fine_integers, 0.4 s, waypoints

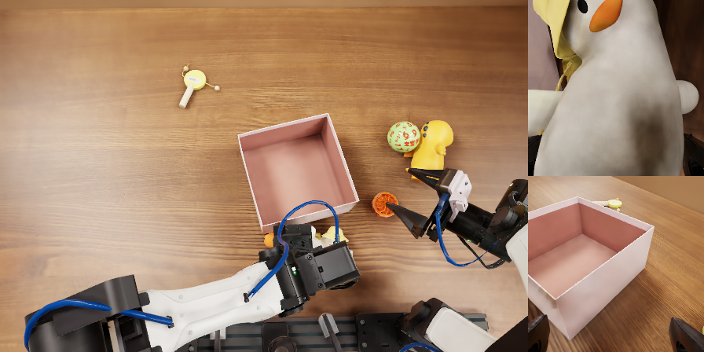R 246 -229 131, 58 76 -29, 80 -60 3, 76. L 149 -39 39, 36 -15 -92, -93 -6 -36, 85. Camera 64 29 785, 31 -1 -95, -2 -100 1
24635,-22915,13079,-19451,-9952,-14597,7573,14938,-3949,3874,-21123,20474,-5515,8493

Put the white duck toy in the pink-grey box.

24635,-22915,13062,-19451,-9954,-14598,8768,15002,-3950,3867,-21036,20519,-5580,4346
